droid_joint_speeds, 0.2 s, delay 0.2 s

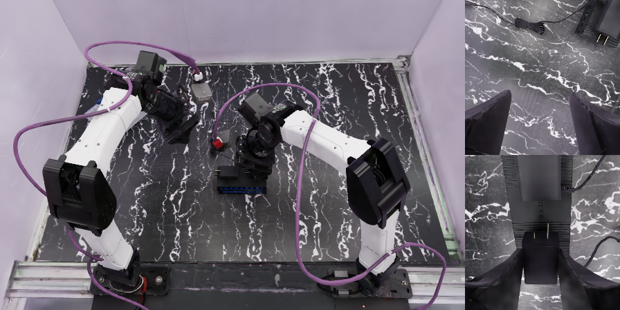R joints 41 111 90 -56 -19 -43, 279 -22 90, -5 38 -92, 100 -5 -7, 34. L joints -12 99 92 -63 27 50, 351 171 181, 20 -52 -83, -93 -37 0, 61. Camera -171 13 959, 50 3 -87, 1 -100 -3

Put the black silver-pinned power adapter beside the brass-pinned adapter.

[0.01, 0.00, 0.02, -0.03, 0.02, -0.02, 1.00, 0.00, 0.00, 0.00, 0.00, 0.00, 0.00, 0.29]
